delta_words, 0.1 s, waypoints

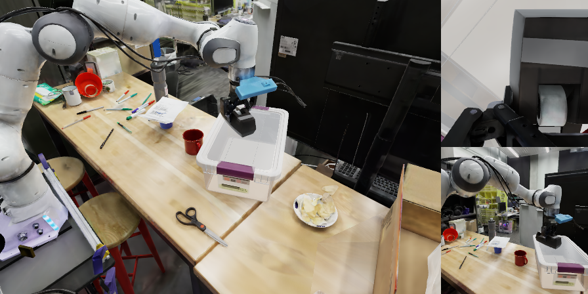R 65 507 825, -1 100 5, -89 1 -46, 69. Camera 699, 0 62 79, 100 0 0

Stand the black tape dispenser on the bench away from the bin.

R left 2 up 34 away 2 tipnear 3 tipright 1 close 40
